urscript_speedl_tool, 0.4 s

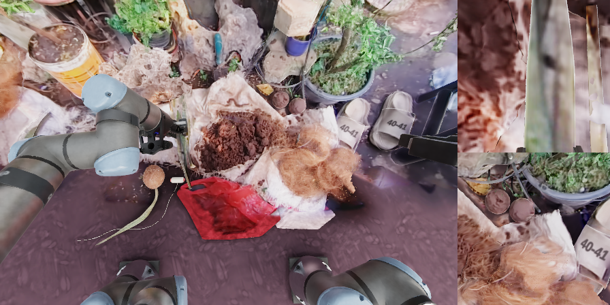R 347 301 104, -1 86 50, 100 1 0, 88. L -173 610 228, 23 97 9, -96 24 -14, 33. Camera 735, 0 97 25, 100 0 0

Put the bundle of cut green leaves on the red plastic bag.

speedl(in_tool([0.000, 0.000, 0.000, 0.00, 0.00, 0.00]), a=5) # right
rq_move(0) # right
speedl(in_tool([0.019, -0.006, -0.008, -0.01, -0.01, -0.08]), a=5) # left
rq_move(161) # left
